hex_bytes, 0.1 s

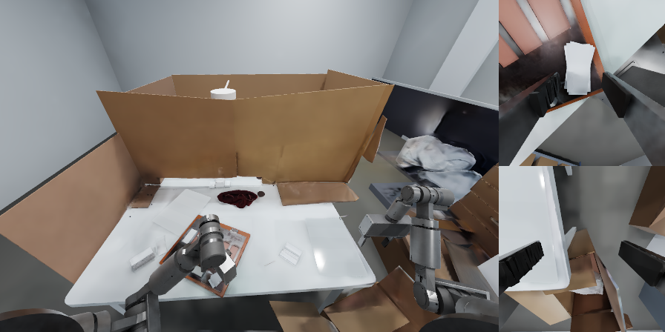R 538 708 409, -2 100 -1, 100 2 -2, 96. L -114 704 293, 0 100 0, 67 0 -74, 50. Base. Camera 767, 0 58 82, 100 0 0

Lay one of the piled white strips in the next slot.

80080080080080080000D8257F38937FC8048697A2800800800
